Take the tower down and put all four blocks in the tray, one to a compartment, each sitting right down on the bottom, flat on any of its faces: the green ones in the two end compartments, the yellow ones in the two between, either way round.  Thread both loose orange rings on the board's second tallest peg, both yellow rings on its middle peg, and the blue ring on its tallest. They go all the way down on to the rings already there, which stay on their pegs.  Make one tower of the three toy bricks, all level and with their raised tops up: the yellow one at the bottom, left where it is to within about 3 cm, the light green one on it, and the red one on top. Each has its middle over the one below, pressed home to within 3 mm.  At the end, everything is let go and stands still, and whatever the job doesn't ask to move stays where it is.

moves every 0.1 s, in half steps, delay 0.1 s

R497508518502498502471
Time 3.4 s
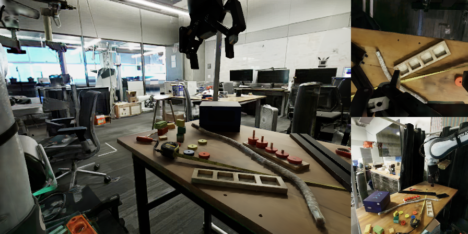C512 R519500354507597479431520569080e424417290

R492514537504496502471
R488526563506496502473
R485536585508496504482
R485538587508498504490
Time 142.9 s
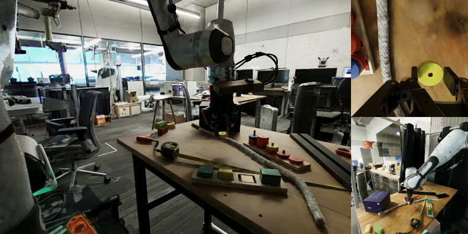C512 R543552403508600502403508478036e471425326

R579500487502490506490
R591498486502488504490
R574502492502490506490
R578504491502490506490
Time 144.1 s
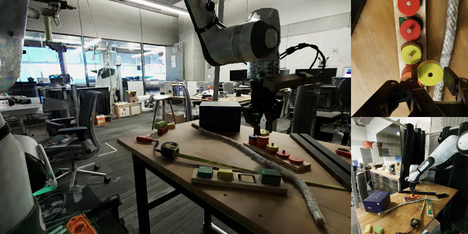C512 R572550395512599504405512471036e482431325

R532518502502492506490
R524524505502492506490
R518528505502492506490
R518530507502492504490
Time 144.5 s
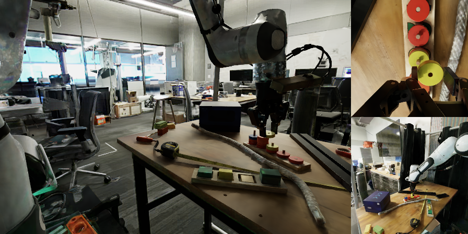C512 R574551394511599505405512470036e484432325

R520528507504492504490
R520526507504492502490
R520524507504492502490
R520520507504494502490
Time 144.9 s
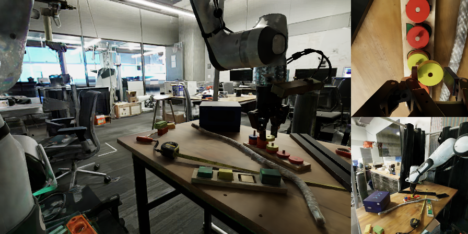C512 R574554394511599504406511469036e485433326

R519516509504494502490
R521512509504494502490
R521510509504494502490
R519510509504494502490
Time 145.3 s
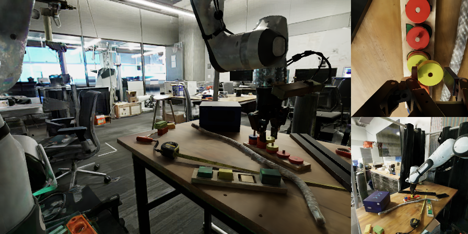C512 R575555394511599505406511468036e486434326

R516510507504496502490
R508510508
R502506508
R496500508
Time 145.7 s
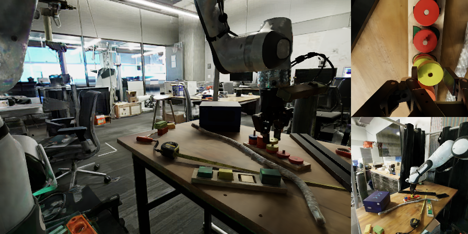C512 R577556394510599506406511467036e488435326

R494496506
R496496502
R496496498
R498498496
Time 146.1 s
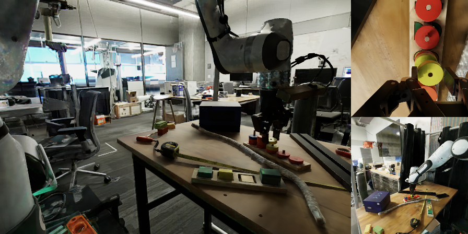C512 R577556395510599507406511467036e488436326

R498498496
R498498496
R498498496
R498498496
R498498496
R498498496
R498498496
R498498496
R496498496
R496498496
R496498496
R496498496
R496498496
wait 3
